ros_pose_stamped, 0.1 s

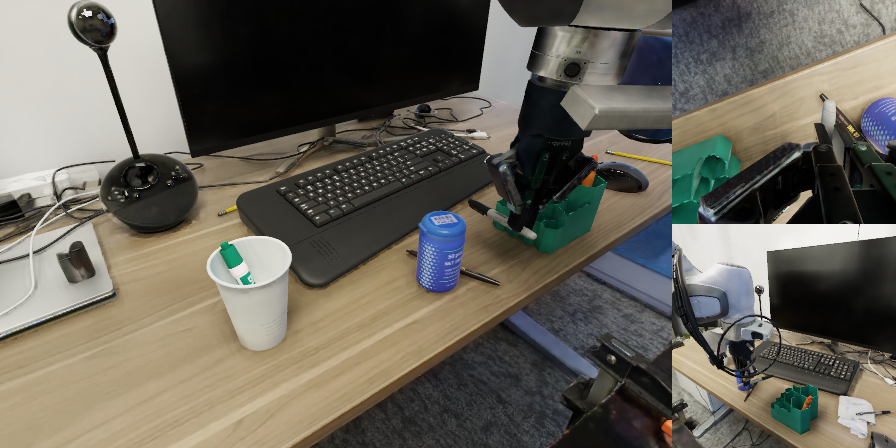R 515 61 97, 2 10 -100, 26 96 10, 10. Camera 252 455 368, 75 -39 -54, -48 -87 -4
pose: {position: {x: 0.5146, y: 0.0607, z: 0.0965}, orientation: {x: 0.130, y: 0.990, z: 0.049, w: 0.004}}
gripper: {position: 0.0098}

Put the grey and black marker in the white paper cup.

pose: {position: {x: 0.5271, y: 0.0839, z: 0.1443}, orientation: {x: 0.180, y: 0.978, z: 0.085, w: -0.066}}
gripper: {position: 0.0000}
